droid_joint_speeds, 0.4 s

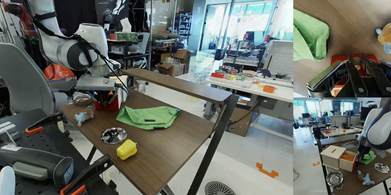R joints 17 45 5 -119 6 175 -32, 557 228 45, 15 13 -98, -71 70 -1, 23. Camera 244 -341 372, 66 63 -41, 70 -71 3

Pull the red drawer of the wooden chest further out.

[0.00, 0.00, 0.00, 0.00, 0.01, 0.00, -0.01, 1.00]
